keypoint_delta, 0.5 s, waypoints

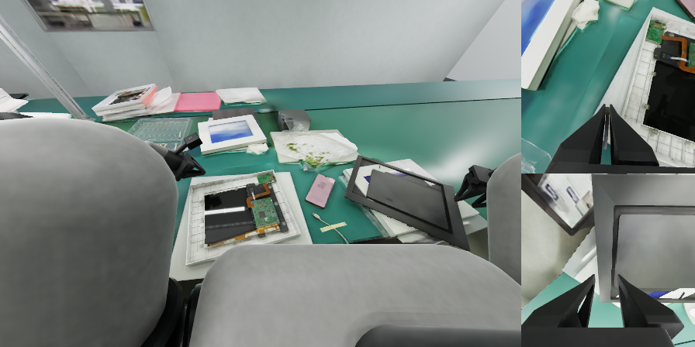R 579 360 241, 1 100 2, -84 0 54, 35. L -207 386 379, 55 77 33, 52 -1 -85, 7. Base. Camera 447, 0 72 69, 100 0 0

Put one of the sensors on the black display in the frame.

R500500500504500498496500502 L579498463508502434532502432 B500500500
